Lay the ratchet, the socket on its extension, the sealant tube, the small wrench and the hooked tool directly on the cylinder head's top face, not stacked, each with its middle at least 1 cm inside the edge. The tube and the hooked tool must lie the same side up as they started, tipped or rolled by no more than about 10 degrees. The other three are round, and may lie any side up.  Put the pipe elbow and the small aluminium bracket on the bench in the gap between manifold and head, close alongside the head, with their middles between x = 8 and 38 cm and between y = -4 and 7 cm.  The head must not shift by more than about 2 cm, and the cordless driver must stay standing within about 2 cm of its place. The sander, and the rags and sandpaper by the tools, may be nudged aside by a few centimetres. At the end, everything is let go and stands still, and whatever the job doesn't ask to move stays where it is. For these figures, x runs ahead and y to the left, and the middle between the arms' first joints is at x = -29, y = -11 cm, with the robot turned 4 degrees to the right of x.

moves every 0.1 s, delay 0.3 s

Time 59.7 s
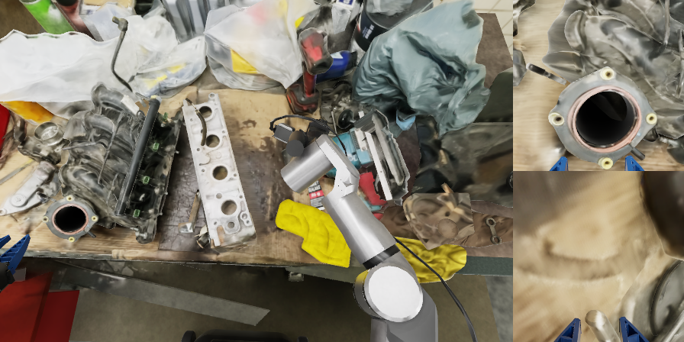C569 R542683352518576563529435570022e551621247 L395623266498570571600499503030e368606170

R522502498500503497500
R522502498499503497500
R522503498499503496500
R522502498499504496500
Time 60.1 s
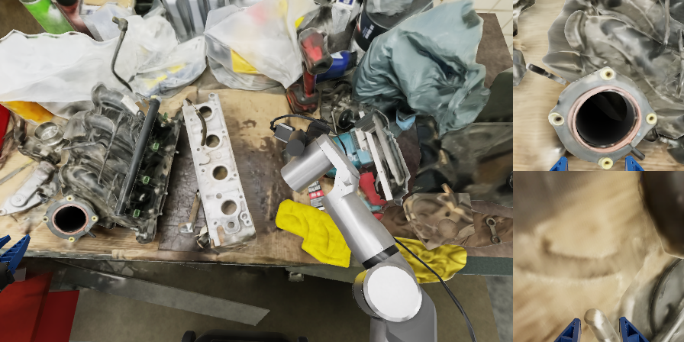C569 R543683352518576563529435570022e551621247 L395623266498570571600499503030e368606170

R522502498499503496500
R522502498499503496500
R522502498499503497500
R524503498499503497500
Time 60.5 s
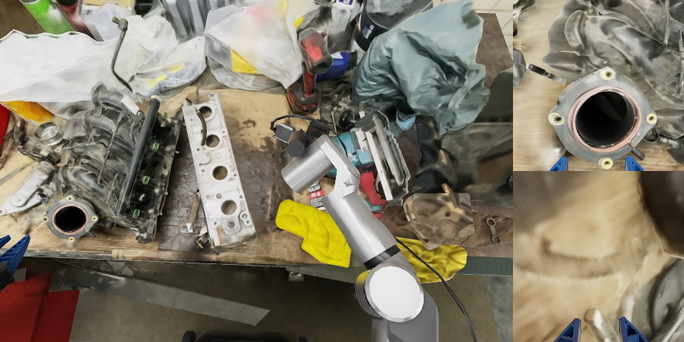C569 R543683352518576563529435570022e552621247 L395623266498570571600499503030e368606170

R526503498499504497500
R528503499499504497500
R530503499499504496500
R530502499499504496500
R529502498499504496500
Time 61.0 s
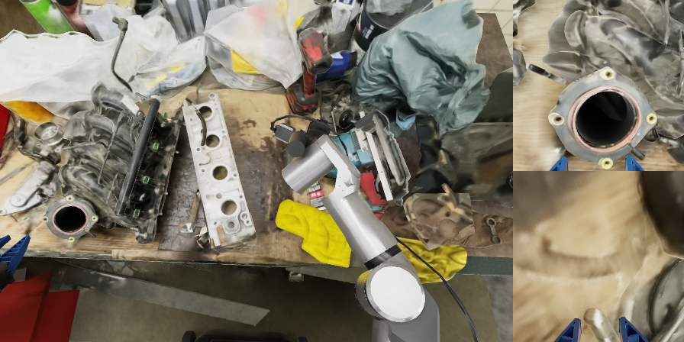C569 R543683352517576563528435570022e552621247 L395623266498570571600499503030e368606170

R528503498499504497500
R527503498499504497500
R523503498499504497500
R519503497499504497500
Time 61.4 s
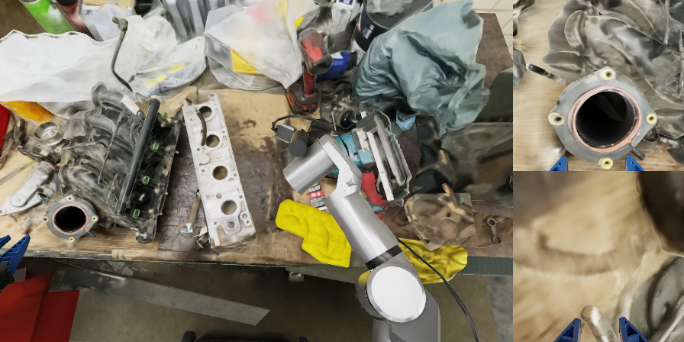C569 R544683352518575563528435570022e553621247 L395623266498570571600499503030e368606170

R518503497499504497500
R516503498499503496500
R514503498499503496500
R512503498499503497500
